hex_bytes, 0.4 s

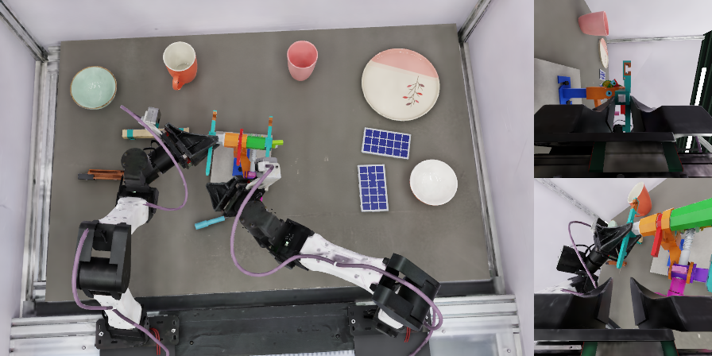R -113 1243 316, -52 30 80, 69 70 18, 33. L -131 1261 427, 78 3 63, 4 -100 0, 28. Camera 1441, 0 97 26, 100 0 0

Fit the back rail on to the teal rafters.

8008008008008008009E07E780180B800800800AA8
